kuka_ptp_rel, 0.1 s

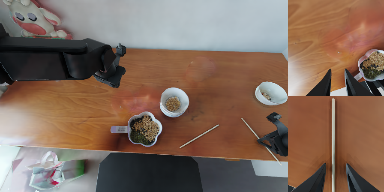R joints 30 44 -19 -91 -37 35 56, 316 -471 15, 24 9 -97, 40 -92 1, 35. L joints 72 -38 -99 114 84 51 -63, 497 136 164, 11 -6 -99, -45 -89 1, 23. Torso joints 140. Base. Camera 216 24 567, 49 0 -87, -1 -100 0

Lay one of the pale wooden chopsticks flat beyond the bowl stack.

R: PTP_REL {A1 -0.06, A2 -0.09, A3 0.03, A4 0.03, A5 0.06, A6 0.04, A7 -0.02}
R: GRIP(36.1)
L: PTP_REL {A1 -0.32, A2 -0.52, A3 0.41, A4 0.21, A5 -1.54, A6 0.11, A7 -0.59}
L: GRIP(23.7)
